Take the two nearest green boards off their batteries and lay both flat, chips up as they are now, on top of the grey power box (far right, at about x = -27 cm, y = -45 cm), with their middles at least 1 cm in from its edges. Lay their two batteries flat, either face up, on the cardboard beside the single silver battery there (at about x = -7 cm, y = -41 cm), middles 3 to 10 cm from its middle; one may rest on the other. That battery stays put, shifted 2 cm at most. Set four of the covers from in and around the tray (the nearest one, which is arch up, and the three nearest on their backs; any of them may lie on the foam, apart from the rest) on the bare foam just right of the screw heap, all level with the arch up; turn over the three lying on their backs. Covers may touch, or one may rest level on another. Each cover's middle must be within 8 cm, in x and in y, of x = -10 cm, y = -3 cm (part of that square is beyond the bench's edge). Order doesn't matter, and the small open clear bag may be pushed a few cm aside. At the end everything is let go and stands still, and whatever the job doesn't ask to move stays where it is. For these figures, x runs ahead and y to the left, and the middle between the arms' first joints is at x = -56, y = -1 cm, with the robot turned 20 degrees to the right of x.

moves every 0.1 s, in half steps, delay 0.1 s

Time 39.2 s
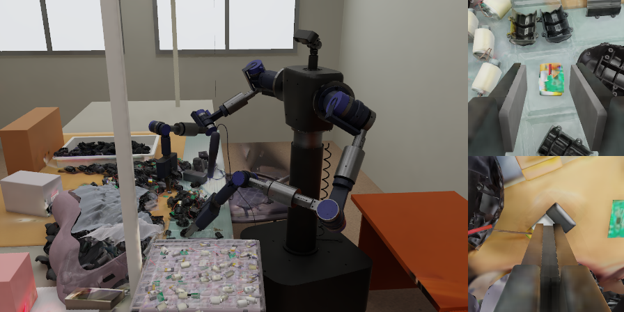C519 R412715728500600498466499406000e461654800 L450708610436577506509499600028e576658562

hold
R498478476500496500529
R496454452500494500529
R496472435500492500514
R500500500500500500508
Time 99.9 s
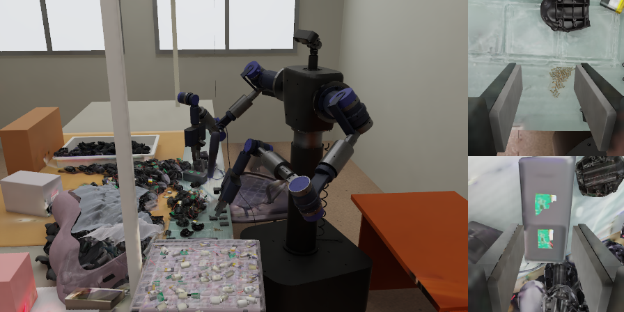C519 R445687765500600499454499411029e474669820 L478697632458591497492500600034e551636558

hold
hold
hold
hold
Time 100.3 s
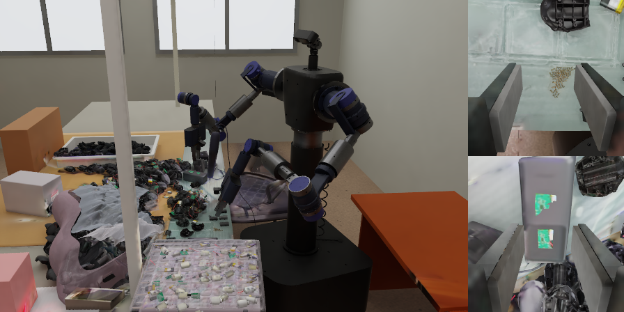C519 R445687765500600499454499411029e474669820 L478697632458591497492500600034e551636558

hold
hold
hold
hold
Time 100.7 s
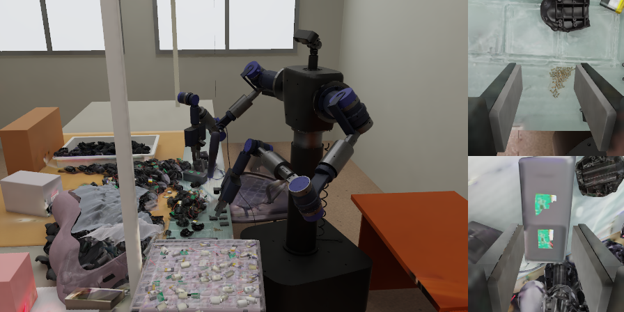C519 R445687765500600499454499411029e474669820 L478697632458591497492500600034e551636558

hold
hold
hold
hold
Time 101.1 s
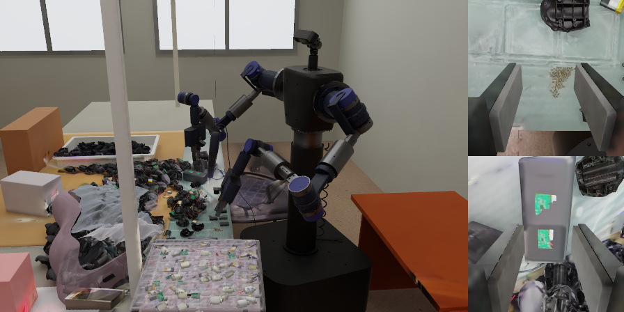C519 R445687765500600499454499411029e474669820 L478697632458591497492500600034e551636558

done
